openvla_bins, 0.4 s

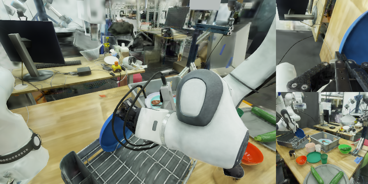R -69 72 465, -71 -8 70, 28 88 39, 3. Camera 546, 2 -84 -54

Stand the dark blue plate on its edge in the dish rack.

128 131 130 129 128 127 0
